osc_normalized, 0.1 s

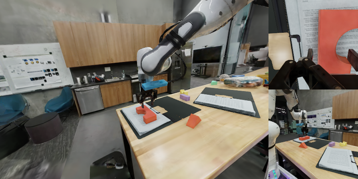R 564 150 83, 0 -1 -100, 22 98 -1, 63. Camera 152 499 369, 81 -51 -30, -56 -82 -10

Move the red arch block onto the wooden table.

[0.001, 0.000, -0.012, 0.000, 0.000, 0.000, -0.50]
